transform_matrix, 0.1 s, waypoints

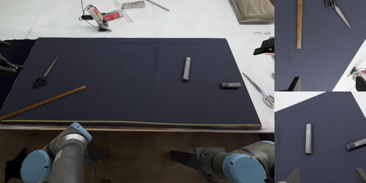R 374 -446 425, 48 3 -88, -27 -95 -18, 88. L 368 458 419, 47 0 -88, 76 50 41, 88. Camera 75 3 762, 42 1 -91, 2 -100 -1
right matrix: 0.834 -0.271 0.480 0.374 -0.325 -0.945 0.031 -0.446 0.446 -0.182 -0.877 0.425; gripper: 0.088
left matrix: -0.443 0.765 0.468 0.368 0.866 0.500 0.003 0.458 -0.231 0.407 -0.884 0.419; gripper: 0.088

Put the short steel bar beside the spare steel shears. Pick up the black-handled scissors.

right matrix: 0.831 -0.272 0.485 0.374 -0.327 -0.944 0.031 -0.447 0.449 -0.184 -0.874 0.426
left matrix: -0.443 0.764 0.468 0.368 0.866 0.501 0.002 0.458 -0.233 0.406 -0.884 0.419
